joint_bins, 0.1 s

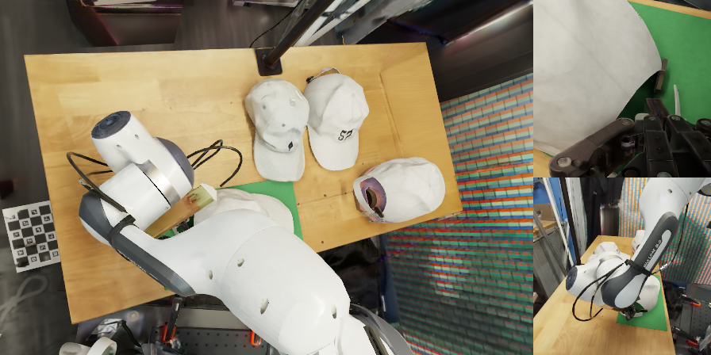R joints 5 35 26 -113 -30 101 9, 402 155 28, -39 -54 -75, -69 71 -15, 0. Camera 383 292 886, 19 -35 -92, 15 -91 38

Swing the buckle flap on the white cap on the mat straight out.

129 127 129 125 124 130 124 61
